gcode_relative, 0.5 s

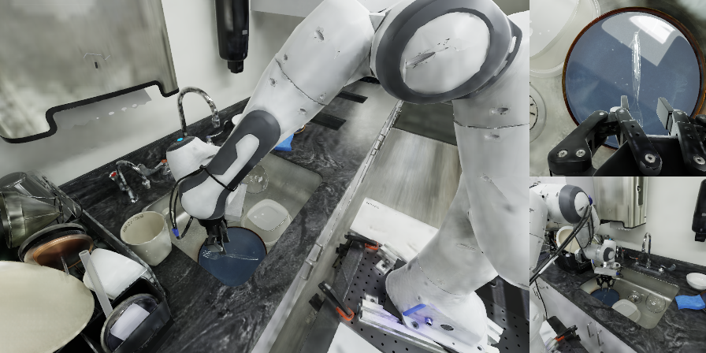R 498 195 -74, -28 -3 -96, -52 84 12, 41. Camera 204 446 532, 42 -63 -65, -81 -59 6

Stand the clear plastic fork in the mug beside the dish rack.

G91 G1 X2.8 Y2.5 Z-10.4 A-0.1 B0.3 C0.4 S41.2
